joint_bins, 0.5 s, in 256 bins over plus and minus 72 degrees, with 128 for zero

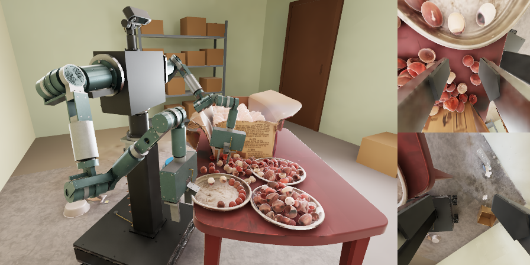R joints -70 72 100 -113 16 132 -3, 438 -429 138, 4 -4 -100, -1 -100 4, 80. L joints -135 -109 151 -61 -40 100 8, 453 9 89, -15 -4 -99, -95 -29 16, 39. Camera 672 -925 578, -32 88 -34, 94 34 0

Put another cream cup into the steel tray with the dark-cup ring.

128 128 128 128 128 128 128 255 122 136 130 137 134 146 139 122
